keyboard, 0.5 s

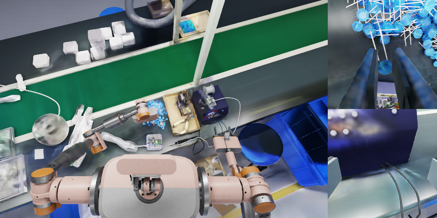R 369 1170 421, -2 35 94, 100 0 2, 78. L -90 1202 473, 7 100 2, 98 -7 21, 12. Camera 1269, 1 90 43, 100 -1 0

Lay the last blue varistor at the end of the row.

L> a106 f30 w52 e5 x5
